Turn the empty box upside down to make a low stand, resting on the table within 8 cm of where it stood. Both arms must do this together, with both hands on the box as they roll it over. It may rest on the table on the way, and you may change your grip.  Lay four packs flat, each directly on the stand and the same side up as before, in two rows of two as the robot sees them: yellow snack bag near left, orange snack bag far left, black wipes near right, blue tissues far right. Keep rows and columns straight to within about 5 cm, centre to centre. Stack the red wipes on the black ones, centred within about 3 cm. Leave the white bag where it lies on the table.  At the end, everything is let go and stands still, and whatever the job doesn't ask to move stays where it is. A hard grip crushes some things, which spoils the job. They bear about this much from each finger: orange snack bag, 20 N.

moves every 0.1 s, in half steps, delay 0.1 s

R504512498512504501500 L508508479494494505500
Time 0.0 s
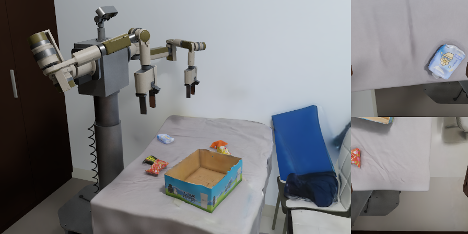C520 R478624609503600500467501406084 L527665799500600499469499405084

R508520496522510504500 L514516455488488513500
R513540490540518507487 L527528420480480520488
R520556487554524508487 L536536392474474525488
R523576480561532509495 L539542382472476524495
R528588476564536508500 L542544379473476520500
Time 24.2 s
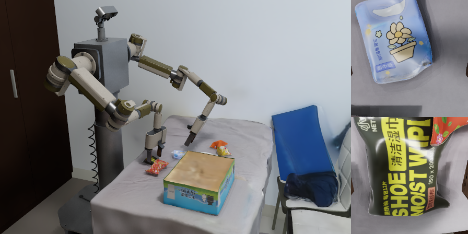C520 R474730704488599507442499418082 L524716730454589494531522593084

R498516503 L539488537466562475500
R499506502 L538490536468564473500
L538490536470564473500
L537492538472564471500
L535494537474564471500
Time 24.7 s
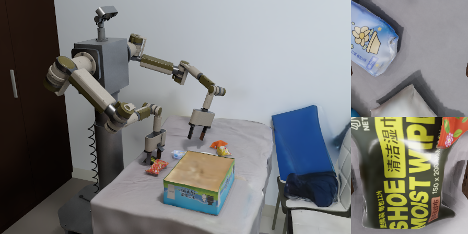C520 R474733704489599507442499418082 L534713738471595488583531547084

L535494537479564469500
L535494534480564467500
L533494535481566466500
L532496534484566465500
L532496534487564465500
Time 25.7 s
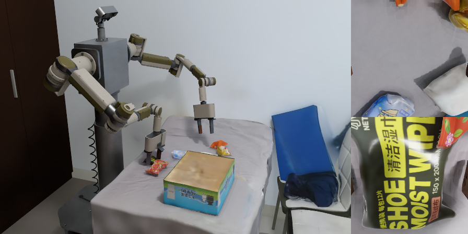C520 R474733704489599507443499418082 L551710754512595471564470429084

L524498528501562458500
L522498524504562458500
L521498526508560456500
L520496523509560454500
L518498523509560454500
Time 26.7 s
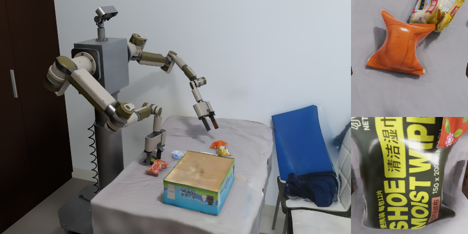C520 R474733704489599507443499418082 L562708764543577453438488423084

L506500512510524480500
L504500505506512489500
hold
hold
hold
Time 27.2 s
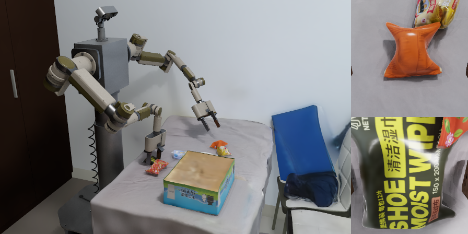C520 R474733704489599507443499418082 L563708766546574451426501433084

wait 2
R500502500
hold
R498502499
R500504500
hold
R500504500
hold
R500502500
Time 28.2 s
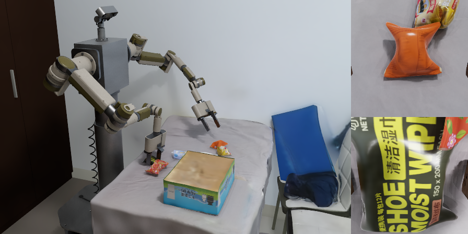C520 R474734704488599507443499418082 L563708766546574451426501433084

R500504500
hold
R500504500
hold
R500504500
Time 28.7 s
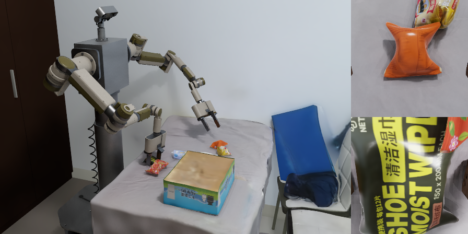C520 R474734704488599507443499418082 L563708766546574451426501433084

hold
R501502498
R501504498
hold
R500504500
R500500500
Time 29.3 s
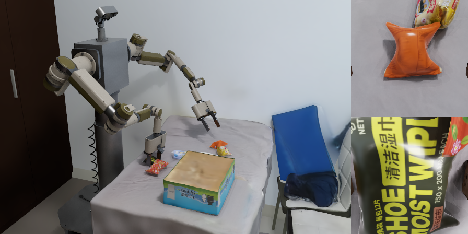C520 R474735704488599507443499418082 L563708766546574451426501433084

R500500500
R500500500
R500498497
hold
R501500498
R500498500
R500498500500500500495
R500500500500500500495
R500500500500500500494
R500500500500500500494
R500500500500500500494
R500500500500500500494
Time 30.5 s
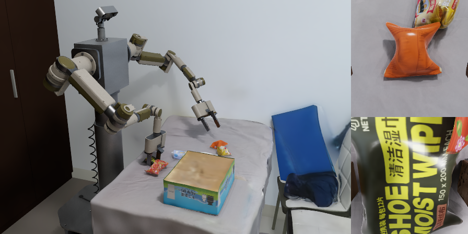C520 R474735704488599507443499418075 L563708766546574451426501433084

R500500500500500500494
R500500500500500500495
R500500500500500500507
hold
hold
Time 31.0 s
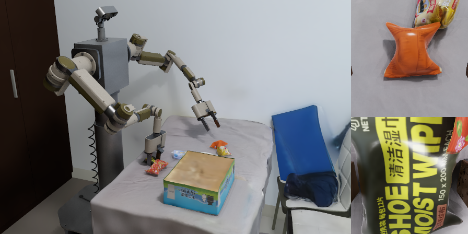C520 R474735704488599507443499418074 L563708766546574451426501433084

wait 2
R500492523
R499486547
R499488572
R498492586
R501466561
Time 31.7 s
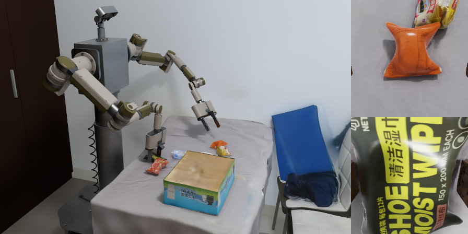C520 R474733715489599507443499418074 L563708766546574451426501433084

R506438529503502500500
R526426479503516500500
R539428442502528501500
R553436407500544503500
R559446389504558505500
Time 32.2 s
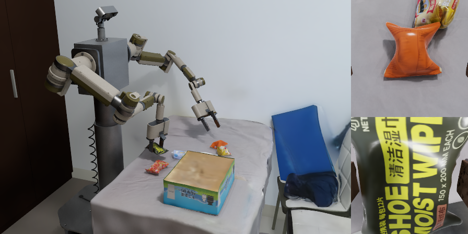C520 R478718713488599511431499428073 L563708766546574451426501433084

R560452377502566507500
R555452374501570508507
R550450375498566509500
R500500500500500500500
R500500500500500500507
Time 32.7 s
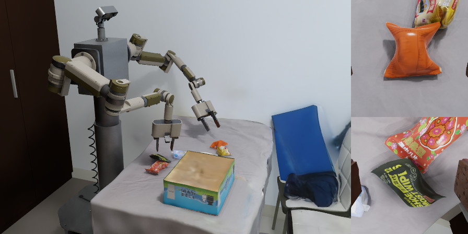C520 R491707686489598517404495472070 L563708766546574451426501433084

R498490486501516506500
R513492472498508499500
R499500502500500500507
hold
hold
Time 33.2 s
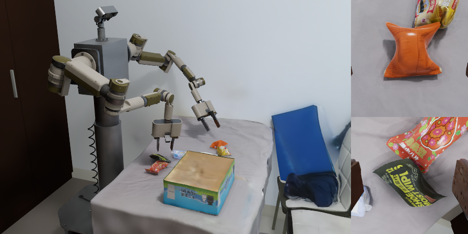C520 R491706685489598518403494475066 L563708766546574451426501433084

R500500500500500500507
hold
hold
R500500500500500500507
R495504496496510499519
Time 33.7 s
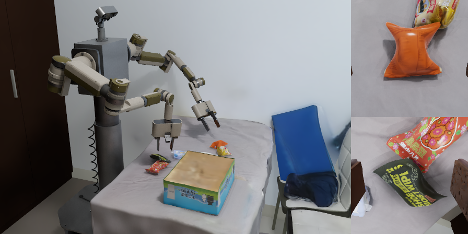C520 R491706686489598518403494475063 L563708766546574451426501433084

R489510494490522500521
R476518492483538500506
R470522487476552499500
R464526485473558500500
R461530485471562498500
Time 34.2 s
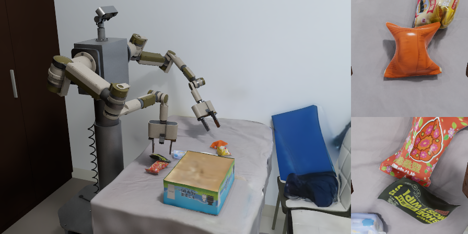C520 R486710682494600505401493511083 L563708766546574451426501433084

R466532492476554499500
R471532498479544502500
R486542505487528500500
R498554513496510499500
R497566508
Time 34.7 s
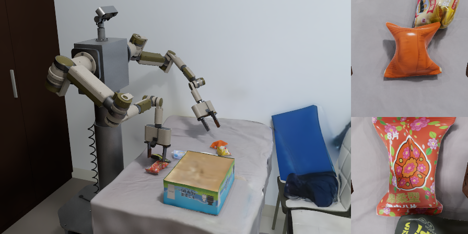C520 R480719680494599488413500550083 L563708766546574451426501433084

R493576502
R494558498
R494536498
R497516500499500502495
R500504500500500500495
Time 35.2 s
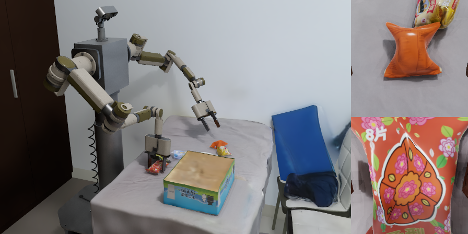C520 R480732680493599488414500551082 L563708766546574451426501433084

R500500503500500500494
R500500497500502500494
R499500502500500500494
R500500500500500500494
R502500501500500500494
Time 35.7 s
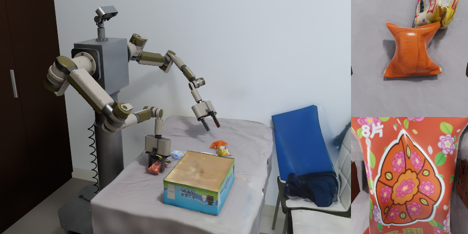C520 R480733681493599488414500551072 L563708766546574451426501433084

R500500500500500500494
R499500502500500500494
R500500500500500500494
R500500500500500500494
R500500500500500500494
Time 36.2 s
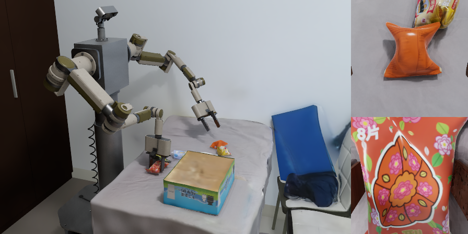C520 R480733681493599488414500551064 L563708766546574451426501433084

R500500500500500500495
R491500486500500500507
R483500472
R479500462
R477498458
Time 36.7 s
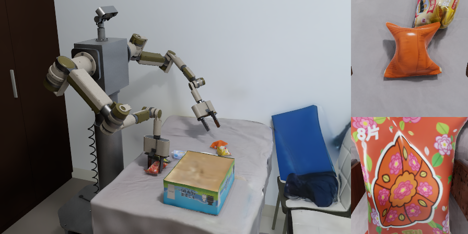C520 R477733678493599488414500550064 L563708766546574451426501433084

R479500459
R481500466
R489500482
R498500493
hold
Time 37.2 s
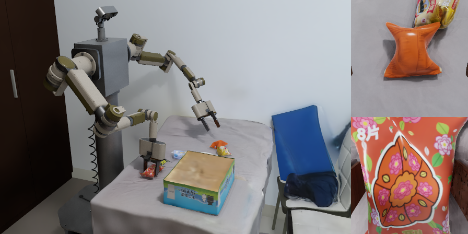C520 R473733669493599488414500551064 L563708766546574451426501433084

hold
hold
R500500500500500500519
R500500500500500500519
R500500500500500500506
hold
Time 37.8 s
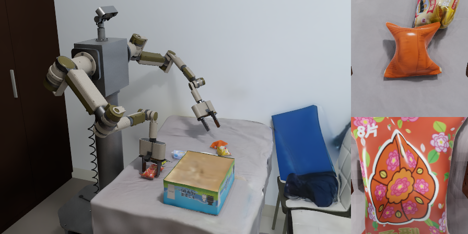C520 R473733669493599488414500551083 L563708766546574451426501433084

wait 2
R500478503
R502454504
R511432518501494498500
R518420536501488498500
R523436552504466498500
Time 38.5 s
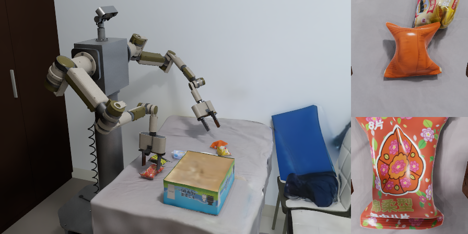C520 R473723672493599488412499548083 L563708766546574451426501433084

R524454561504446498500
R523466565504434498500
R524472571505426496500
R525478566504424495500
R522482564501424496500
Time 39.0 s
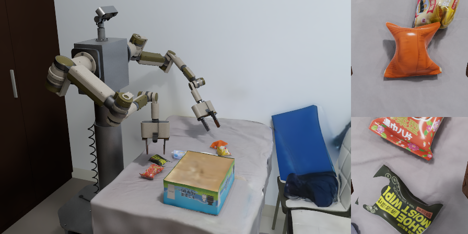C520 R479712688501600490400500493083 L563708766546574451426501433084

R518484559500426497500
R517486553497426498500
R515490546496430499500
R513492540496434499500
R510494527496450499500
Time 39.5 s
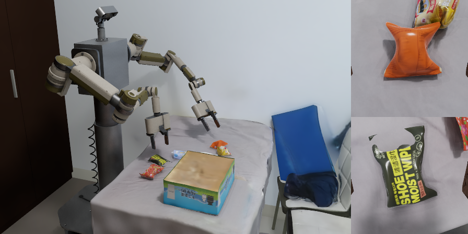C520 R485708702509599492429501430083 L563708766546574451426501433084

R504496518496468499500
R501498508498484499500
hold
hold
hold
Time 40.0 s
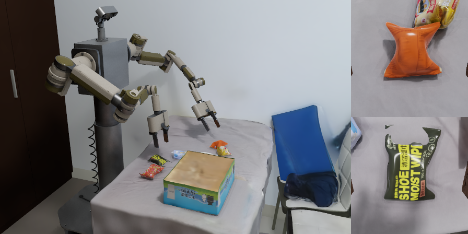C520 R486707705512599493445500417083 L563708766546574451426501433084

R494518505500502500500
R487538508499504502500
R476572512499506502500
R472594517
R477594510500504503500
R490584503
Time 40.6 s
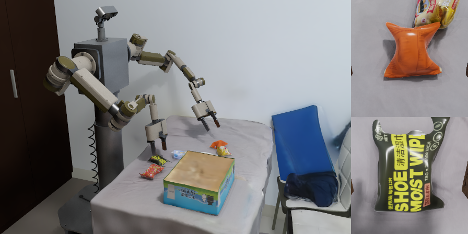C520 R482723707511599491442500419083 L563708766546574451426501433084

R498558499
R497536498
R498516499
R498504499
R500500500
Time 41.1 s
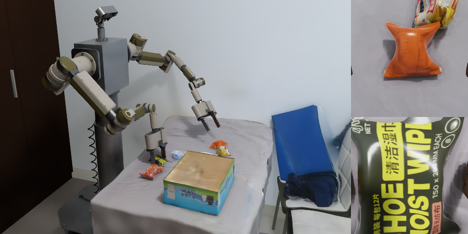C520 R481734707510599491441499419083 L563708766546574451426501433084

hold
R500502500
hold
R500502500
R500504500
hold
R500504500
hold
R499502502
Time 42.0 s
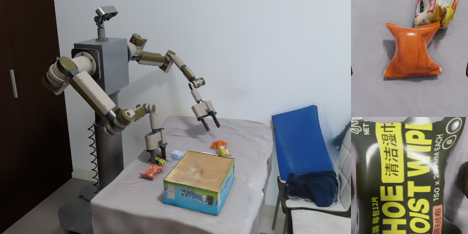C520 R482735707511599491441499419083 L563708766546574451426501433084

R499504502
R500504500
hold
R500504500
R500504500
R500500500
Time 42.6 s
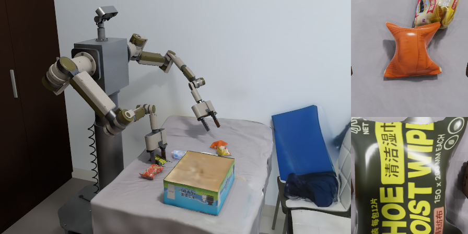C520 R482735707511599491441499419082 L563708766546574451426501433084

hold
R500500500
hold
R500498500
hold
R500500500500500500495
R500500500500500500495
R500498500500500500494
R500498500500500500494
R500500500500500500494
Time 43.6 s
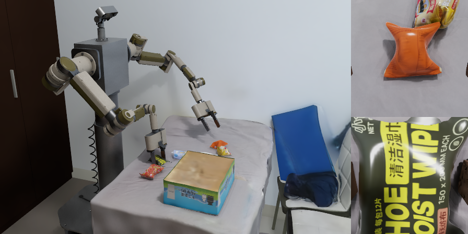C520 R481735707511599491441499419076 L563708766546574451426501433084

R498500499500500500494
R500500500500500500495
R500500500500500500507
hold
hold
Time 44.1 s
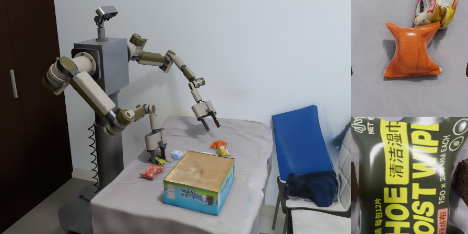C520 R481735708511599492441499419074 L563708766546574451426501433084

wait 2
R502478497
R503456492
R515436466500524497500
R523424442499546494500
R534428425497560490500
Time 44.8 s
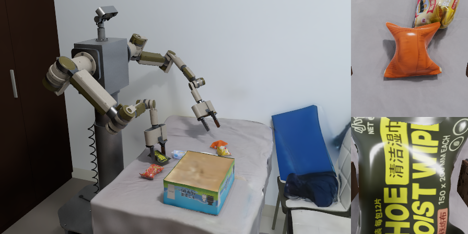C520 R482725704510599491432500427074 L563708766546574451426501433084

R534438418497570490500
R533444413498572493500
R533444410498572493500
R535440401499572494500
R538438393499570494500
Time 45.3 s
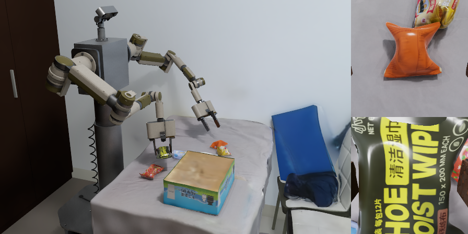C520 R490710682507598483401504485074 L563708766546574451426501433084

R544442385501560496500
R547448385503552500500
R553458380503540502500
R558468381502528504500
R558478381502518504500
